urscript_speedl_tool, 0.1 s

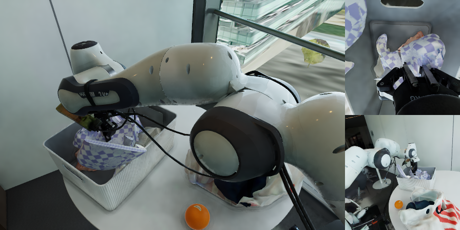R -246 586 577, -4 100 0, -82 -3 57, 36. Camera 706, 0 64 77, 100 0 0

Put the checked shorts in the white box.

speedl(in_tool([-0.001, -0.004, 0.006, 0.00, 0.00, 0.00]), a=5)
rq_move(255)
